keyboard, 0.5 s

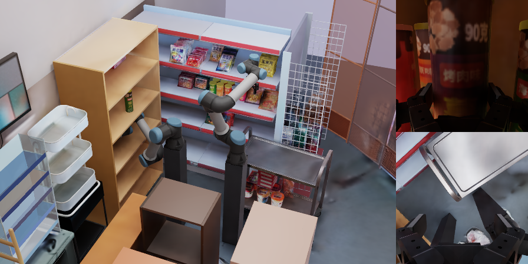R 412 1969 3263, 0 100 1, 47 1 -88, 85. L -836 2514 3345, -83 0 -55, -55 0 83, 64. Camera 2003, 0 59 81, 100 0 0

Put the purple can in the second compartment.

L> d124 f3 w62 q7 x10
